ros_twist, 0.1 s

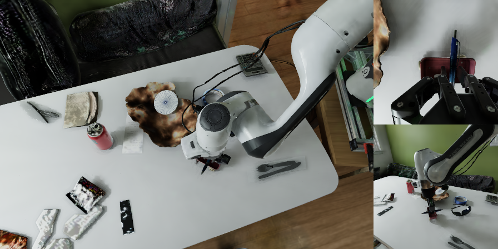R 614 329 56, -4 -8 -100, -90 43 0, 27. Camera 674 623 881, 3 -46 -89, -100 -7 0

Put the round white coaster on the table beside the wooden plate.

twist: {linear: {x: 0.001, y: -0.001, z: 0.085}, angular: {x: 0.00, y: 0.00, z: 0.00}}
gripper: {position: 0.027}
